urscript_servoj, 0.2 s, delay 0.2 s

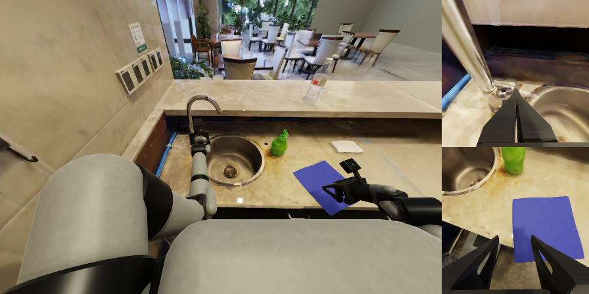R joints 53 42 62 -145 29 53 -47, 343 -381 121, 61 21 -76, 33 -95 0, 59. L joints -2 -16 10 -81 -16 16 -2, 703 183 95, 93 9 -35, 10 -100 0, 0. Torso joints 720. Base. Camera 67 60 629, 70 0 -72, 0 -100 0
servoj([0.9246, 0.7375, 1.0792, -2.5359, 0.5037, 0.9275, -0.8198]) # right
rq_move(89) # right
servoj([-0.0367, -0.2806, 0.1788, -1.4088, -0.2866, 0.2740, -0.0389]) # left
rq_move(255) # left
set_torso([0.720])
set_base([0.000, 0.000, 0.0000])

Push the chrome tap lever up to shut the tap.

rq_move(91) # right
servoj([-0.0582, -0.2822, 0.1906, -1.3815, -0.2850, 0.2643, -0.0405]) # left
set_base([0.000, 0.000, -0.0001])
